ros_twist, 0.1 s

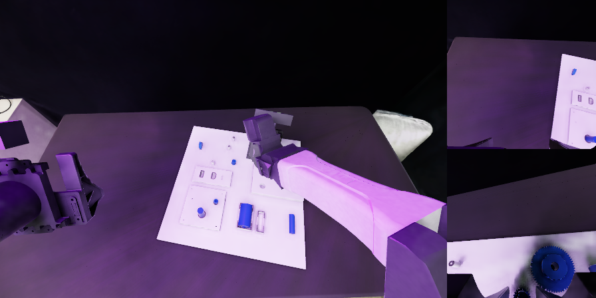R 506 -149 27, 70 -24 -67, -33 -94 -1, 34. L 333 243 231, 73 -1 -68, -1 -100 0, 74. Camera 210 -1 554, 52 -5 -85, -9 -100 0

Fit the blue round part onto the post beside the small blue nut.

right_twist: {linear: {x: 0.000, y: 0.000, z: 0.000}, angular: {x: -0.01, y: 0.01, z: -0.04}}
right_gripper: {position: 0.034}
left_twist: {linear: {x: 0.000, y: 0.000, z: 0.000}, angular: {x: 0.00, y: 0.00, z: 0.00}}
left_gripper: {position: 0.074}
